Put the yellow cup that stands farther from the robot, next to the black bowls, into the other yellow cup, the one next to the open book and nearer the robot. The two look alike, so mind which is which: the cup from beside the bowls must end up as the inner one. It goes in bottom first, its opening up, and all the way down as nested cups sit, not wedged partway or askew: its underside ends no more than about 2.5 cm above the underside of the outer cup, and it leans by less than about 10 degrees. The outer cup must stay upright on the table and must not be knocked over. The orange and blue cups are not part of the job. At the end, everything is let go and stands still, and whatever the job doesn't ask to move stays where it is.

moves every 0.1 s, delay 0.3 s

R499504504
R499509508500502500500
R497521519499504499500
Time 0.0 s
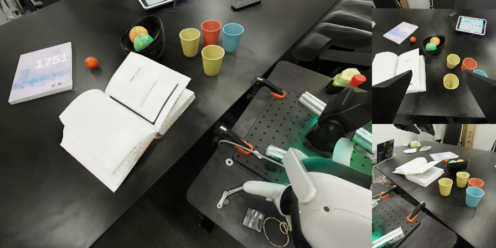C558 R515544359441563550565501576086

R495529527498505499500
R494538536498507498500
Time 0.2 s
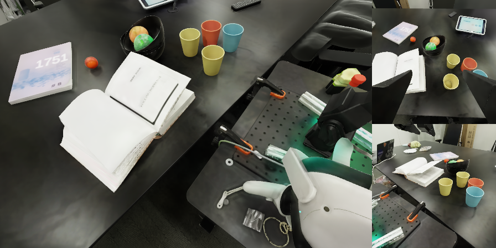C558 R515545360441563550566501575086

R493542538498507498500
R492544541498508498500
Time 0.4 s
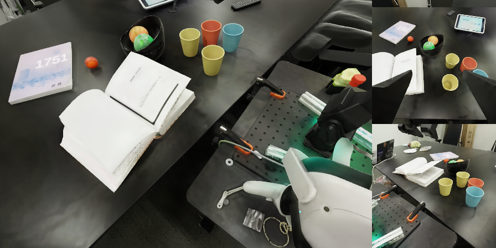C558 R514549364443564552568501574086

R492544541498508498500
R491544541498508499500
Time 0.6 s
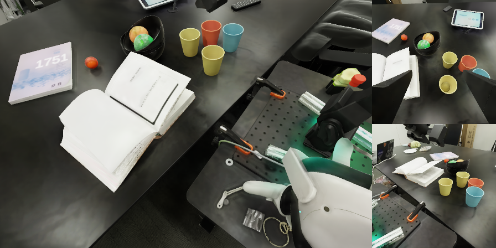C558 R512557371447566553571501571086

R490544541498508499500
R489542538498508498500
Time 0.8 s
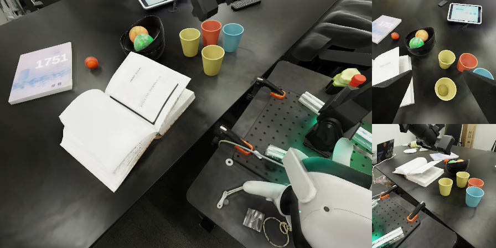C558 R511566379451567555575501567086

R489538537499508498500
R489531530499506499500
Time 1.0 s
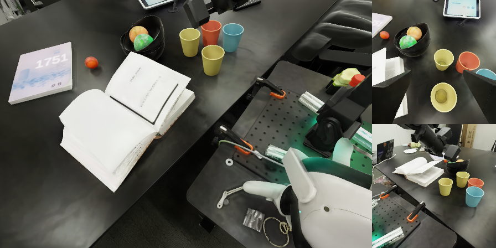C558 R509575387454569556578501563086

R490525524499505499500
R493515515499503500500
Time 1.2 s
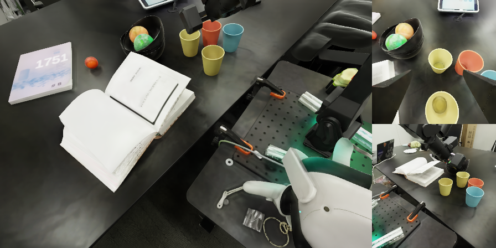C558 R507584395458570558581500558086

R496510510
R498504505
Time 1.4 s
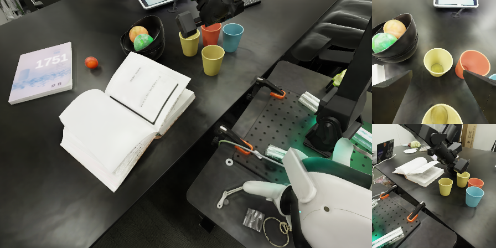C558 R505590400461571559584500555086

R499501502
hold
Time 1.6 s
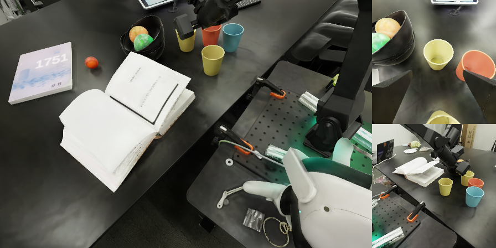C558 R504593403463572559585500553086

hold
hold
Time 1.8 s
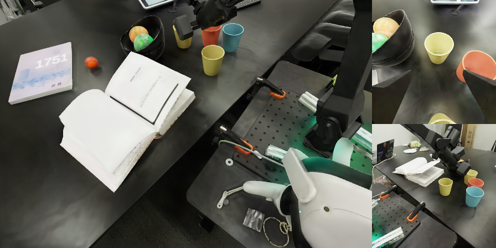C558 R503594404463572559585500553086

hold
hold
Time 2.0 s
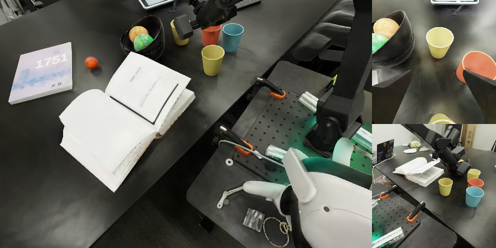C558 R503594404463572559585500553086

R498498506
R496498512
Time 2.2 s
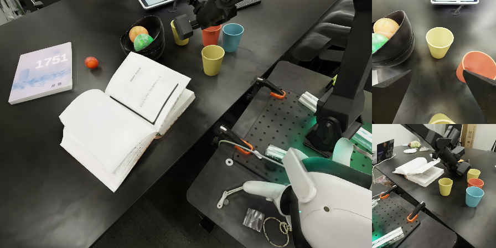C558 R503594404463572559585500553086

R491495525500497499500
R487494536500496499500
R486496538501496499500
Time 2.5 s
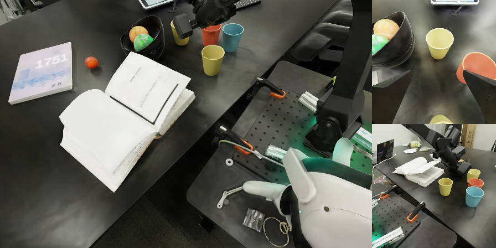C558 R503594406463571559585501553086

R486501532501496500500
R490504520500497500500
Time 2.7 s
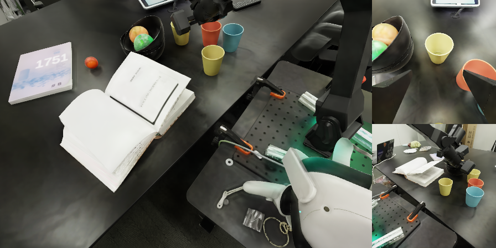C558 R501593411462572558584500555086

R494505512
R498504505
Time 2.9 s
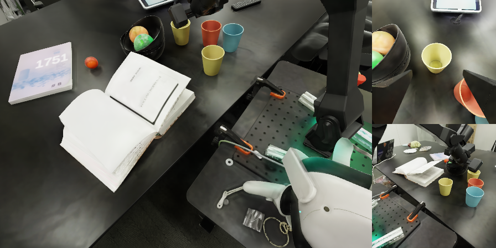C558 R498592419461572558582500557086

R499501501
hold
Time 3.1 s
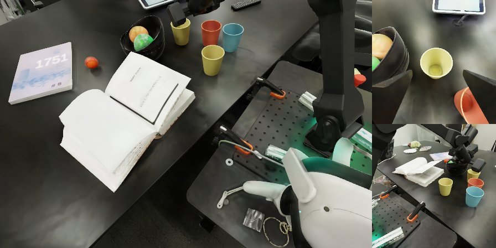C558 R496593422459572557581500558086

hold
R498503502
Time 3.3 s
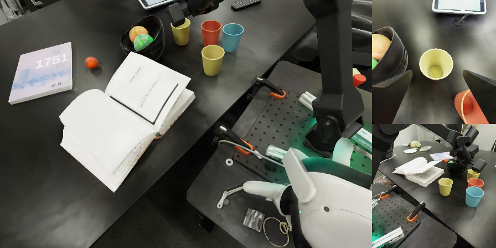C558 R496594423459572556581500558086

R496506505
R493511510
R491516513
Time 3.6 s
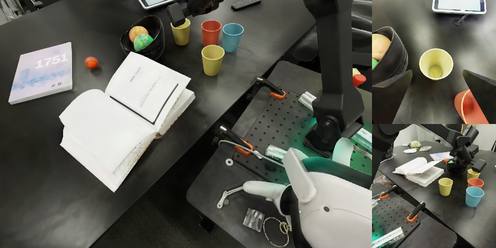C558 R496594423460572556581500558086

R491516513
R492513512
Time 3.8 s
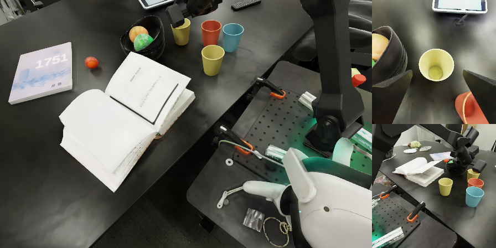C558 R495596424460572556581500558086

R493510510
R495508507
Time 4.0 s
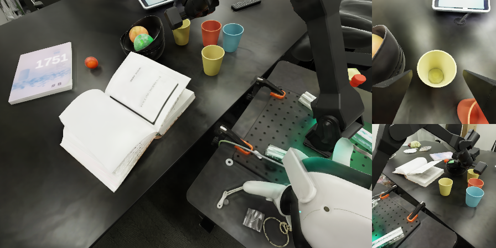C558 R493599427460572556581500558086

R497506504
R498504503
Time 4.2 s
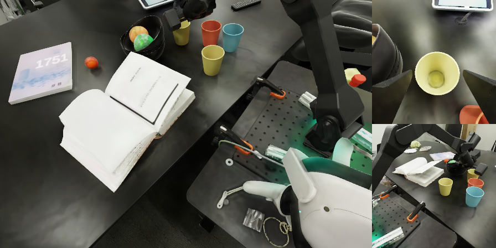C558 R491602429459572556581500558086

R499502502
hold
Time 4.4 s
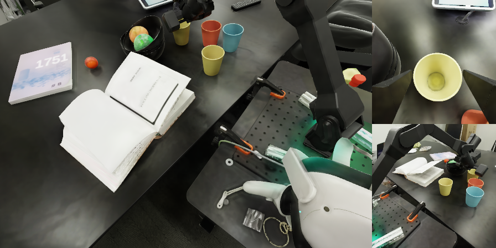C558 R490603430459572556581500558086

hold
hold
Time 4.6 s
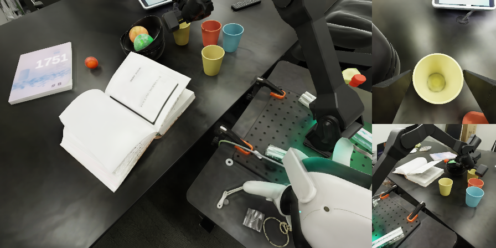C558 R490604431459572556581500558086

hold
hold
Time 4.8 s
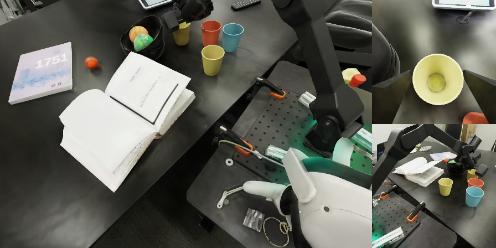C558 R490604431459572556581500558086

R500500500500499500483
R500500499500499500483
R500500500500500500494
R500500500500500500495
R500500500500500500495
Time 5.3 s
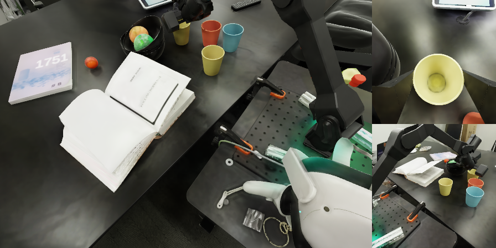C558 R490604431459572556581500559075

R500500500500499500495
R500495500500500500505
R500489499
R504477495
R506466490
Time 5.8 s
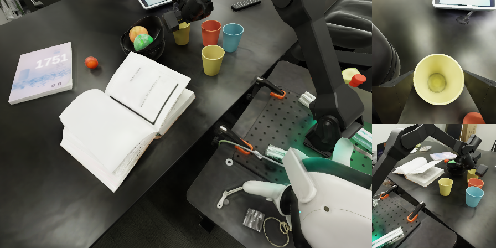C558 R490604431459572556581500559075

R514460476500499500500
R521458465
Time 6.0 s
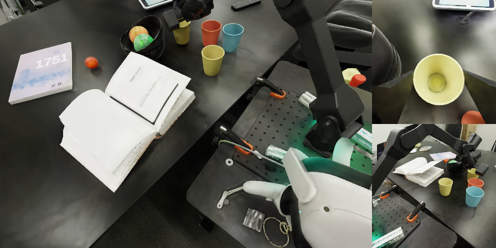C558 R490601430459572556581500559075

R526465456500498500500
R528471451
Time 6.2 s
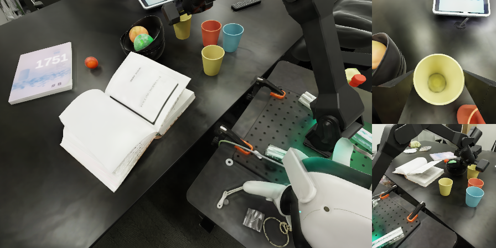C558 R492594428459572556581500559075

R531481448500498500500
R532485447
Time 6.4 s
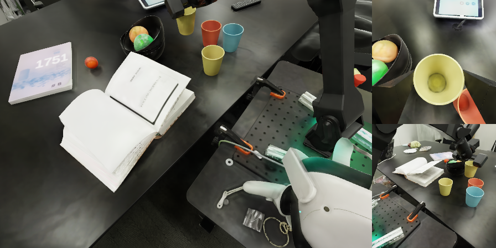C558 R497585420459572556581500559075

R531492449
R529495451500499500500
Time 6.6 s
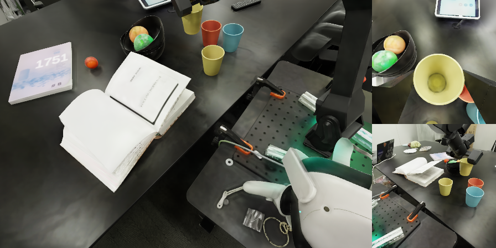C558 R502580410458572555580500560075

R523502460
R518506469500499500500
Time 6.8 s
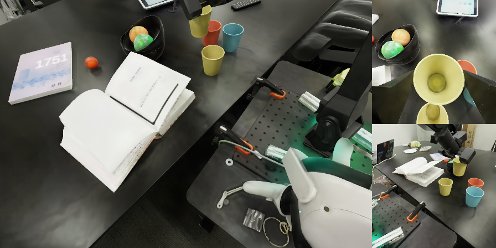C558 R509577399458572555579500561075

R511508481
R506508491
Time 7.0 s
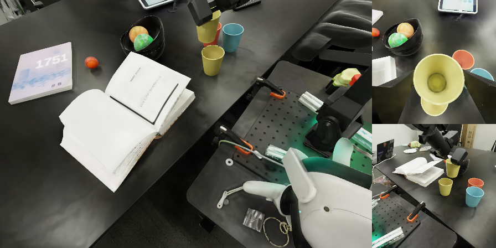C558 R514576390457572555578500562075

R502504497
R501502499
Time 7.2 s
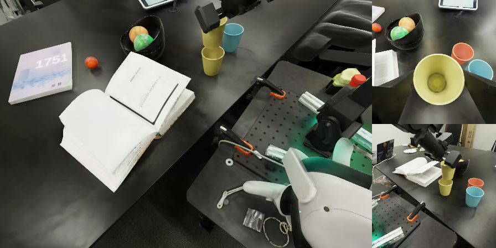C558 R517578384457572554578500562075

hold
hold
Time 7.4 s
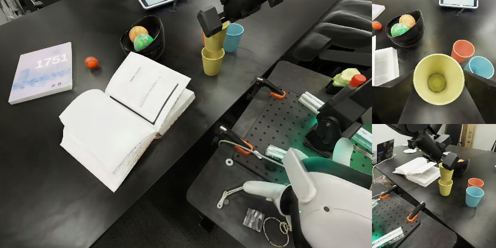C558 R518579383457572554578500562075

hold
hold
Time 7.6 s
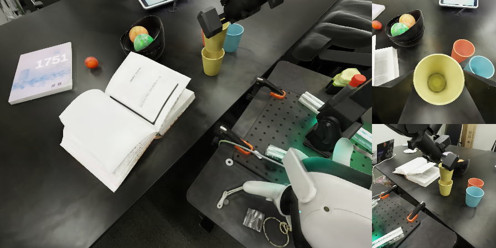C558 R518579383457572554578500562075

R499504500
R498507500
R499515500
R500522501
R500526500
